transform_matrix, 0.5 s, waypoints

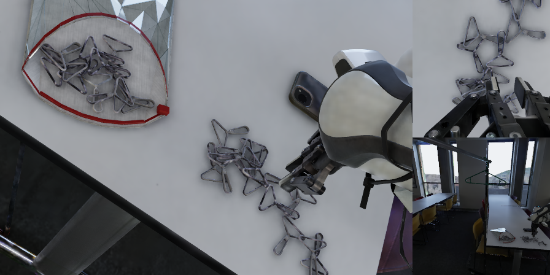R 548 -338 79, 1 -3 -100, -76 65 -3, 27. Camera 302 210 696, 38 -52 -76, -22 -85 47
matrix: -0.651 -0.759 0.013 0.548 -0.759 0.651 -0.030 -0.338 0.014 -0.029 -0.999 0.079; gripper: 0.027

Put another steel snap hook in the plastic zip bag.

matrix: -0.633 -0.774 0.000 0.540 -0.774 0.633 0.004 -0.345 -0.003 0.002 -1.000 0.080; gripper: 0.026
